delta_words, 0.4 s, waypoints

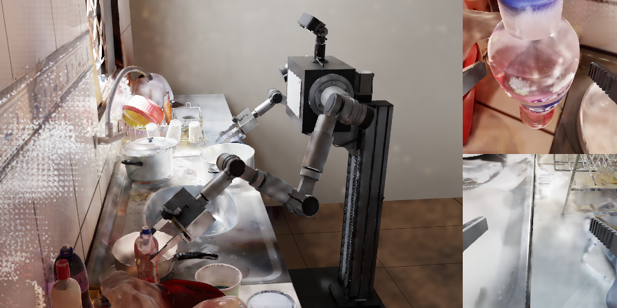R -35 737 2242, -80 59 -10, -13 0 99, 92. L -210 670 1131, -72 58 -38, -46 0 89, 90. Camera 828, 0 34 94, 100 0 0

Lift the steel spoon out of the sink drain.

R tipaway 0 L right 61 up 41 away 61 tipnear 1 cw 7 tipright 3 close 40
